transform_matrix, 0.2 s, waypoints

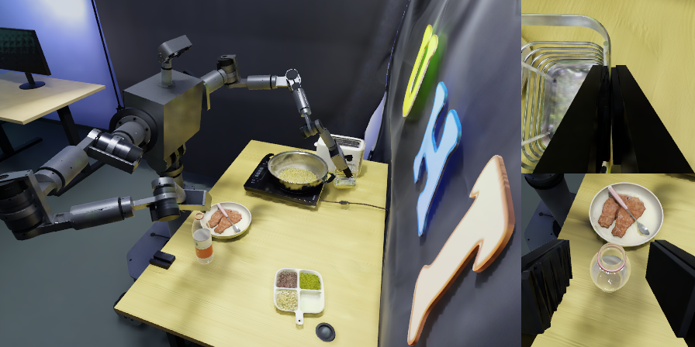R 240 -349 271, -17 60 -78, 96 27 0, 52. L 677 288 97, 53 15 -83, 28 -96 0, 2. Camera 705 -1009 939, -28 78 -56, 94 34 0
right matrix: -0.212 0.963 -0.167 0.240 0.750 0.270 0.603 -0.349 0.626 0.002 -0.780 0.271; gripper: 0.052
left matrix: 0.800 0.280 0.530 0.677 0.235 -0.960 0.152 0.288 0.552 0.002 -0.834 0.097; gripper: 0.002

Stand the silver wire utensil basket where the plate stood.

right matrix: -0.212 0.963 -0.166 0.240 0.751 0.270 0.603 -0.349 0.625 0.003 -0.781 0.271
left matrix: 0.799 0.274 0.536 0.675 0.229 -0.962 0.150 0.288 0.556 0.003 -0.831 0.112; gripper: 0.000
